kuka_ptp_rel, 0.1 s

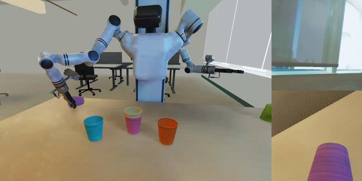R joints 40 107 -14 -47 -40 105 157, 150 -469 25, -47 -2 -88, 38 89 -23, 22. L joints 78 -107 105 69 -35 74 -29, -53 553 232, 62 78 2, 77 -62 14, 63. Camera 835 38 341, -95 -15 -28, -15 99 0

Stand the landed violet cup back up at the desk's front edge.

R: GRIP(0.0)
L: GRIP(64.1)
